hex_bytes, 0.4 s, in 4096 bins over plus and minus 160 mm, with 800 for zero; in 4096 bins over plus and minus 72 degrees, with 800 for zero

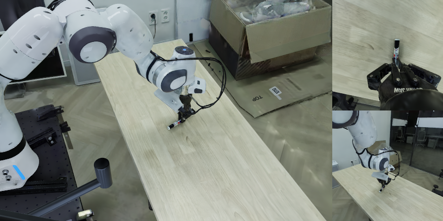R 65 1027 1024, 0 100 0, -65 0 76, 14. Camera 1045, 0 69 72, 100 0 0

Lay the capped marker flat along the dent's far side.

7DA7737118047FE72DFFD
